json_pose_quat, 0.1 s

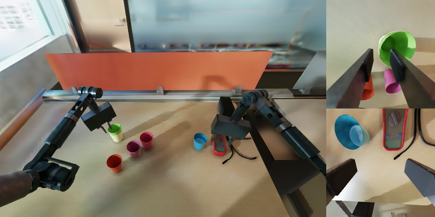R 581 -278 155, 3 13 -99, -17 -98 -13, 80. L 680 334 129, 8 -10 -99, 63 -76 13, 28. Base. Camera 104 1 809, 74 2 -67, 1 -100 -1
{"right": {"position": [0.581, -0.278, 0.155], "rotation": [0.067, -0.994, 0.087, -0.007], "gripper": 0.080}, "left": {"position": [0.680, 0.334, 0.129], "rotation": [0.064, 0.939, 0.337, 0.022], "gripper": 0.028}, "base": [0.000, 0.000, 0.000]}

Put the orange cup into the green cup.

{"left": {"position": [0.662, 0.330, 0.150], "rotation": [0.067, 0.938, 0.338, 0.023]}}
